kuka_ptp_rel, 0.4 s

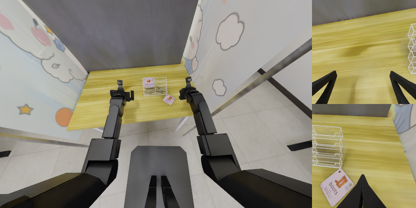R joints -9 4 6 -87 -5 7 41, 621 -156 101, 80 18 -57, 22 -98 0, 0. L joints 6 -6 -1 89 -2 3 -38, 607 258 94, 83 12 -54, 6 -99 -13, 99. Torso joints 40. Base. Camera 217 23 596, 50 1 -86, 1 -100 -1

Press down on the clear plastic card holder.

R: PTP_REL {A1 -3.85, A2 0.00, A3 3.82, A4 5.82, A5 -1.37, A6 5.88, A7 -2.52}
L: PTP_REL {A1 2.12, A2 5.38, A3 -2.59, A4 0.67, A5 -3.38, A6 3.62, A7 -0.99}
